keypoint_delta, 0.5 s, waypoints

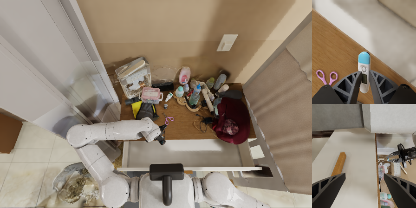R 251 1073 -21, -81 12 58, -7 -99 10, 66. L 0 966 238, 19 97 12, -77 23 -59, 19. Camera 1031, -2 90 43, 100 2 0

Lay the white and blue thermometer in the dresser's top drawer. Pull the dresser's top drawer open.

R521391563516544473484551488 L455513437475498492442515474
